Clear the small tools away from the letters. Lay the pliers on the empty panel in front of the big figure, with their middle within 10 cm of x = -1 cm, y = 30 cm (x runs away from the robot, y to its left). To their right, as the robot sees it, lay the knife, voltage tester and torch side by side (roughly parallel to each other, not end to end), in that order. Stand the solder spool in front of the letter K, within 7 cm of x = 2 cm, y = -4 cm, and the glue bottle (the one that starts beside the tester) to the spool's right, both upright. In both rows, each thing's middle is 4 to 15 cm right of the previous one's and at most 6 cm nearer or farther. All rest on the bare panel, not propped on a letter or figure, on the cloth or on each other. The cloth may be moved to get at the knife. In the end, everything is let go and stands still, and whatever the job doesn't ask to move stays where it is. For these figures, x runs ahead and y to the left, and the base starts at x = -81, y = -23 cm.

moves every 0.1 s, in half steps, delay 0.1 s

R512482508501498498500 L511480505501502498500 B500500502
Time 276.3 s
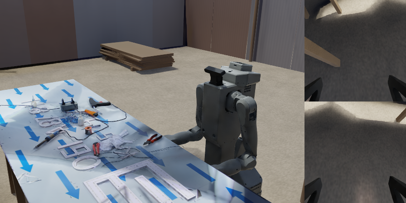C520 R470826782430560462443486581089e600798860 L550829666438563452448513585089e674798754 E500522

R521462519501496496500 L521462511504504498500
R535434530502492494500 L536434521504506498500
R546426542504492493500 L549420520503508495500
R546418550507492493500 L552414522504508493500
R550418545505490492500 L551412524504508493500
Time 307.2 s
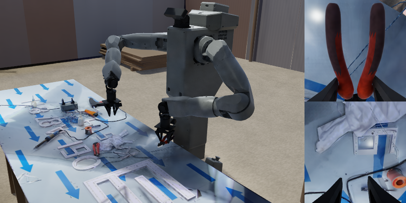C520 R436684697499600499415499447034e433594800 L518703643500600500586500449047e603626580 E500554

L540498431500512500490
L539498433500512500490
L540498431498512499490
L542498429497512501490
L540498431497512501490
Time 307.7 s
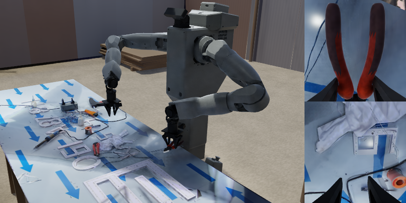C520 R436684697499600499415499447034e433594800 L527703628500600501579500439047e618615578 E500554

L543500428498512499490
L541500426498512499490
L539498430498512499490
L542498429498512499490
L542498429500514500490
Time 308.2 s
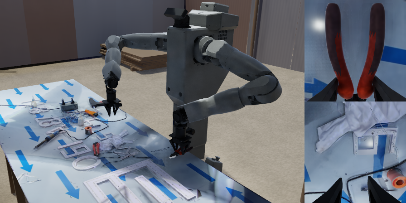C520 R436684697499600499415499447034e433594800 L536703612500600501571500430047e630605579 E500554

L542498429498512499490
L544498426498512499490
L543498428498512499490
L543498430499512497490
L541514434499510497490
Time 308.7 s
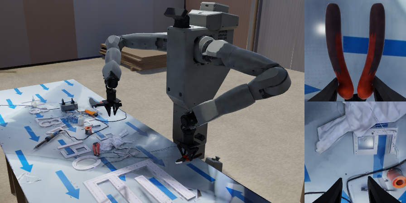C520 R436684697499600499415499447034e433594800 L545703597500600501562501421047e639597582 E500554

L533526445498508499490
L531530453498508499490
L522518474
L514522490
L505526496
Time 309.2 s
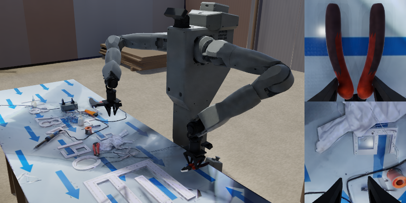C520 R436684697499600499415499447034e433594800 L551708586500600500556500417047e642595583 E500554

L504528501
L503524499
L502516501
L498512499
L498514499
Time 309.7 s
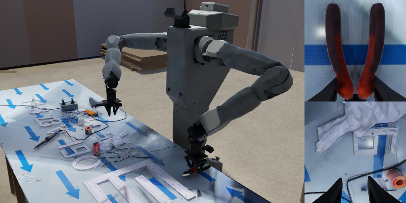C520 R436684697499600499415499447034e433594800 L553713586500600500557500418047e642596583 E500554

L500516500
L501516503
L502514501
L500510500
L500506500
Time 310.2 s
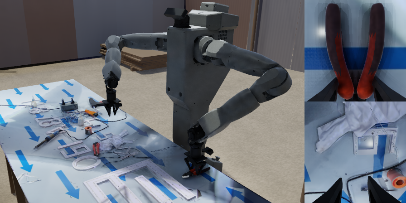C520 R436684697499600499415499447034e433594800 L553716586500600500557500418047e640597582 E500554

L500502500500500500518
L500502500500500500518
L502502501500500500517
hold
hold
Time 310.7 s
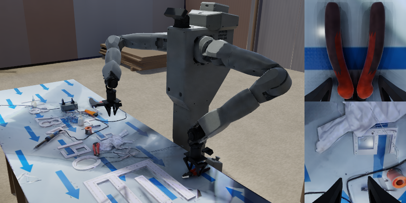C520 R436684697499600499415499447034e433594800 L552716586500600500557500418063e640597582 E500554

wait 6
L498474499
L498450499
L489424502500498500500
L481408504498494499500
L461430513498488499500
L444454523500486500500
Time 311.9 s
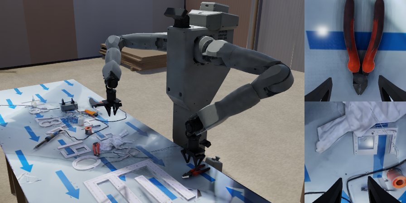C520 R436684697499600499415499447034e433594800 L548704587500600500559500420063e641595582 E500554

L435474529500486500492
L428482537502486501492
L427486536502486501500
L423488533502484501500
L426490533500484500500
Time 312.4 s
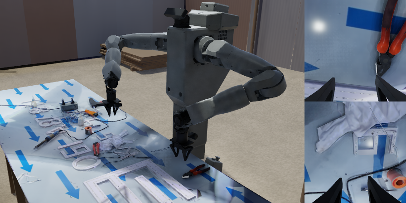C520 R436684697499600499415499447034e433594800 L534699593501600500571500429055e632601579 E500554

L429494532500484500500
L428494534500484500500
L430494531500484500500e440544497
L429494532502486501500e441546499
L434502538503484499500
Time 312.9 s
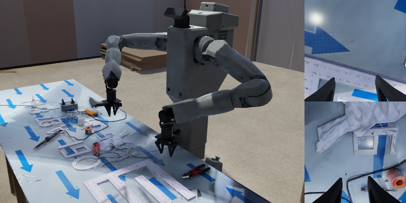C520 R436684697499600499415499447034e433594800 L514696599499600499581500441055e616611577 E500554

L445510540502484497500
L434502538501484498500
L431498536501484498500
L429492532502484501500
L427492531502484501500
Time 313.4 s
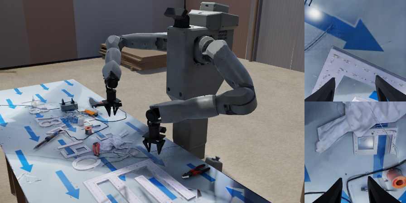C520 R436684697499600499415499447034e433594800 L499699607500600500589500455055e601621577 E500554

L430494531500484500500
L430496533500484500500
L429494535503484499500
L430494533501484498500
L431494532500484500500
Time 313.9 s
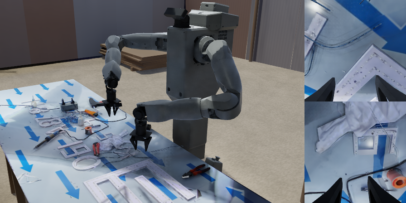C520 R436684697499600499415499447034e432594800 L482699614500600500595500469055e584628581 E500554

L429492535500484500500
L430494533501484498500
L430494533501484498500
L430492533502484501500
L430492533502484501500
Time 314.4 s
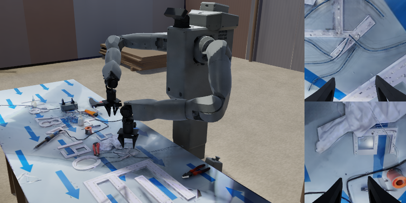C520 R436684697499600499415499447034e432594800 L465699621500600499599500484055e567633586 E500554

L431494532501484498500
L430494533501484498500e426492526
L429492535500484500500e425488527
L427488531500484500500
L427490531502484501500
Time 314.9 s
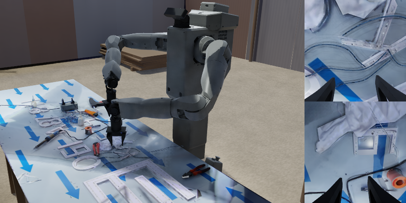C520 R436684697499600499415499447034e432594800 L449699628501600500600499500055e551634593 E500554

L430496533500484500500
L432498534500484500500
L431500536501486498500
L432500534503488499500e434486543
L440498530502488501500e442482538
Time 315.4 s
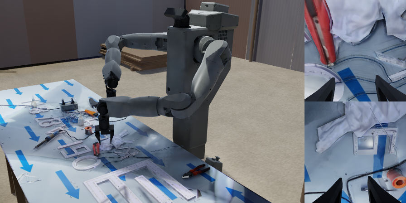C520 R436684697499600499415499447034e432594800 L432700635501600500599499515055e535635604 E500554

L456492519500492500500
L466496516500494500500
L471500512
L475502512500496500500
L480500513
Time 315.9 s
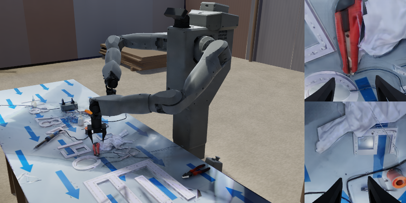C520 R436684697499600499415499447034e432594800 L422701639500600500598500521055e525633611 E500554

L482500512501496498500
L485498509
L486496507
L487496506502498501500
L487496506e487486506
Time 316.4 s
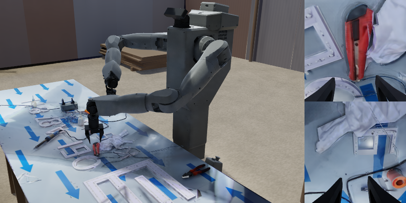C520 R436684697499600499415499447034e432594800 L418702641501600500597499524055e522633615 E500554

L492496505e489484502
L496492499
L497494501
L501496498
L502496501
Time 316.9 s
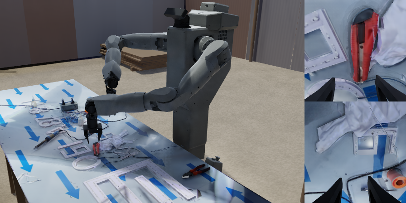C520 R436684697499600499415499447034e432594800 L416702641500600500597500524055e520632616 E500554

L502496501
L502496501
L503496499
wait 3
L512510486500502500493
L520524473500506500493
L525542466
L526558464499502497500
L520564477
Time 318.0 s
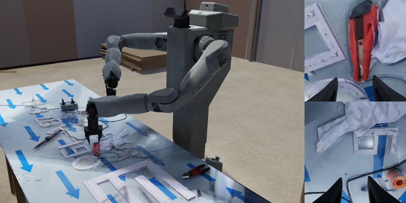C520 R436684697499600499415499447034e432594800 L417705638499600500598501521048e522633615 E500554

L512562493
L504540501
L500522507
L498508506
L497500505
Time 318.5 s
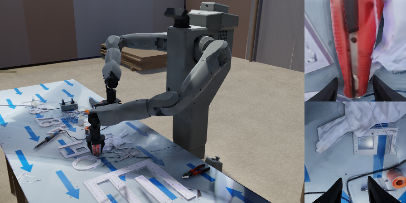C520 R436684697499600499415499447034e432594800 L420716635501600500598499522047e524637616 E500554

L501500503500502500460
L502500501500502500460
L502500501500500500467
L500500500500500500469
L500498500500500500469
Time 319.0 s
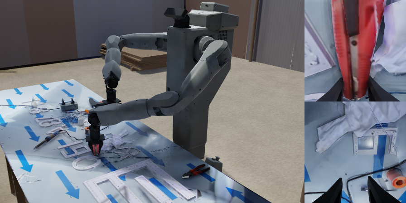C520 R436684697499600499415499447034e432594800 L420716635500600500598500521033e523637616 E500554

L500498500500500500469
L500480500
L500462500
L500442500
L498426496
L496446488
L496472488
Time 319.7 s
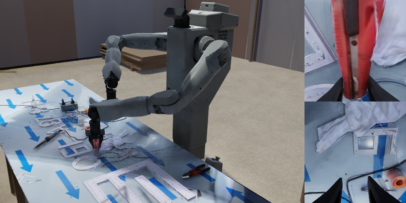C520 R436684697499600499415499447034e432594800 L420708637500600500598500519033e523634614 E500554

L501492496
L504500498
L504500498
L501496498
L498494499
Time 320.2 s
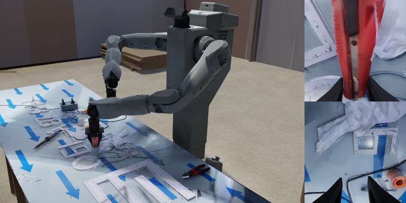C520 R436684697499600499415499447034e432594800 L419705636500600500598500520033e524633612 E500554

L500496500
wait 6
L520494492500504500490
L541488484500508500490
L564488472500512500490
L572490463499514502490
L573492464500514500490
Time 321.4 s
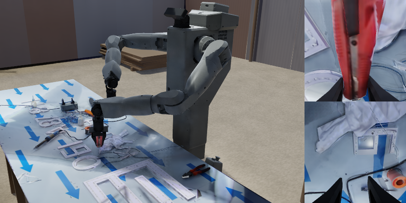C520 R436684697499600499415499447034e433594800 L427703634499600501599501515033e530632606 E500554

L574496467498516499490
L572496471498520499490
L571496472500520500490
L572498471500520500490
L574500467499520502490
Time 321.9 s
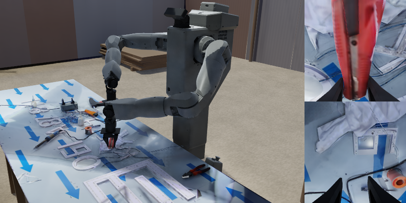C520 R436684697499600499415499447034e433594800 L444702628500600501600500499033e546631594 E500554

L573500469499520502490
L570498469500520500490
L570498469500520500490
L567498470499520502490
L570498469499520502490
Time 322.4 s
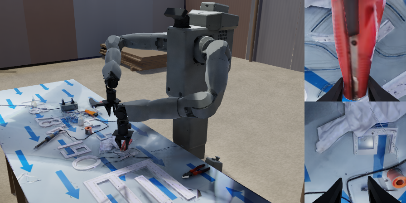C520 R436684697499600499415499447034e433594800 L462702621500600501598500481033e562628585 E500554

L572498471500520500490
L571498472500520500490
L570498469499520502490
L572498471499520502490
L572498473500520500490
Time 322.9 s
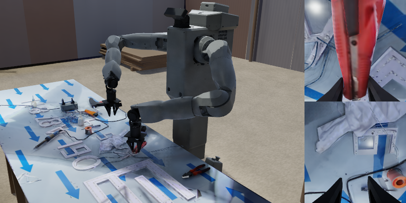C520 R436684697499600499415499447034e433594800 L479702615500600500593500464033e578623579 E500554

L574498472500520500490
L571496472500520500490
L571496472500520500490
L572498471499520502490
L574498472499520502490e578478498
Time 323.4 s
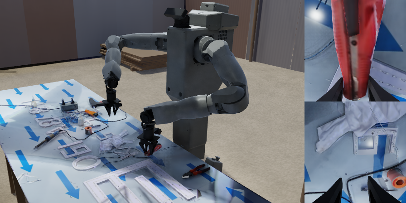C520 R436684697499600499415499447034e433594800 L496702609500600500585500448033e594617576 E500554

L575498473500518500490
L576502475501518498490
L574498474500520500490
L571496472500520500490
L574498472500520500490
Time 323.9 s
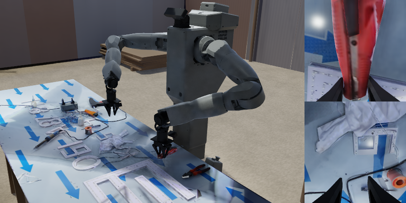C520 R436684697499600499415499447034e433594800 L513703603500600500575500434033e612611576 E500554

L574500472500520500490
L575502477501520498490
L564518479501516498490
L547528483500512500490
L529524493500506500490
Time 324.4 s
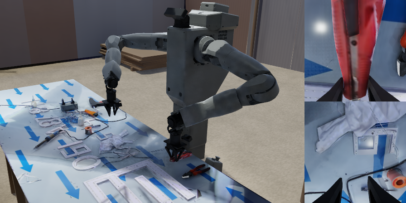C520 R436684697499600499415499447034e433594800 L529705596499600499564500423033e625605577 E500554

L514524500
L504526501
L501526498500502500490
L496522502
L497514505
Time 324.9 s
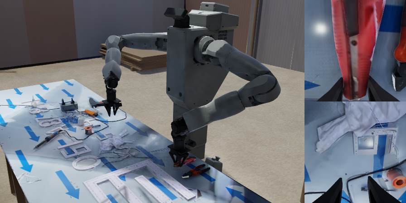C520 R436684697499600499415499447034e433594800 L533711595500600499562500422033e627605578 E500554

L497512505e498514503
L496512502e498514503
L503520507
L506518509
L497508505
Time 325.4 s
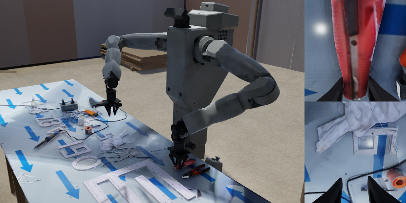C520 R436684697499600499415499447034e433594800 L533714595500600499562500422033e627607579 E500554

L495506504
L495506504
L495504504
L496502502500502500518
L498500503500502500518
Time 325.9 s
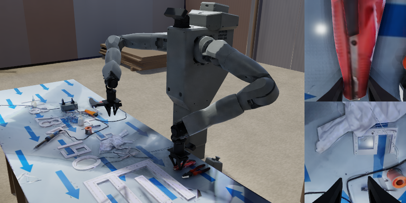C520 R436684697499600499415499447034e433594800 L533716595500600500562500421033e626608579 E500554

L496500502500502500517
L495500504
L498500503
L498498503
hold
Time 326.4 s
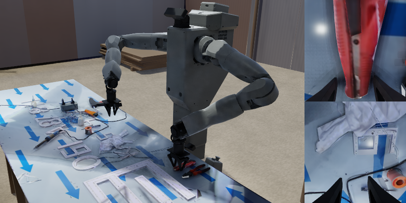C520 R436684697499600499415499447034e433594800 L532716595500600499561500421049e626608579 E500554

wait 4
R490502508500488500500 L500476500
R478508515500476500500 L500454500
R470512521500470500500 L508434488500496500540
R465516525500470500500 L514422468499492502540
R477512521501478498500e511522519 L516440465497492501527
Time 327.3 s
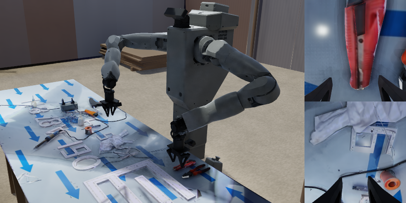C520 R432685699499600498425498434034e433595802 L532709597500600501562501421072e628606579 E500554

R476512522501476498500e513524520 L526462457498488499508
R474520526501468498500 L533472450500484500500
R471526534503464499500 L541474441500482500500
R463518531502464501500e514520523 L547474432498480499500
R459512526500462500500e517528525 L547474428498478499500
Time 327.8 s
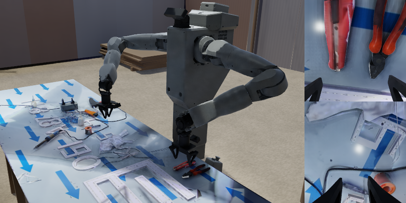C520 R426690705500600499446499416034e436598806 L539701586500600501570500429089e636598580 E500554

R458518528500460500500 L539474433500478500500
R468532541504462498500 L541474434500480500500
R472528539504464498500e517524521 L541474434497480501500
R464514526500464500500e517530521 L539476440497482501500
R463520528500460500500 L534476444499482502500
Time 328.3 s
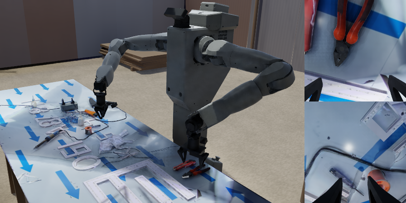C520 R416693709500600498478498403034e438602810 L548697572501600500581500441089e643592583 E500554

R470534542504462498500 L521484464500488500500
R470528538503464499500 L509488482
R465516527500464500500e515524514 L501494496
R467512524500468500500e517530514 L499494497
R479516522501476498500e514528512 L498494499
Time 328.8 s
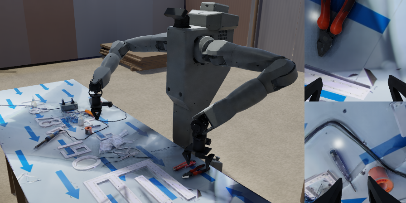C520 R407697715499600498510498401034e440606813 L553695565501600500585499447089e646589584 E500554

R490528529504480498500 L498494499
R494522524504482498500 L498494499
R488508514500484500500 L501496498
R485502509500488500500
R486502510500488500500
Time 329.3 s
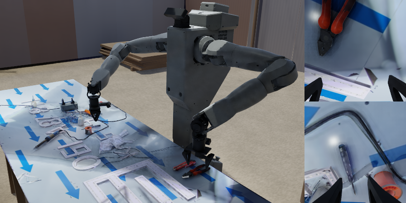C520 R405702720501600500527500404034e442610814 L552694565500600500585500447089e646589584 E500554

R488500507500492500500
R490500505500492500500e505506503
R487500508500490500500e505506503
R493502507500494500500
R502506508
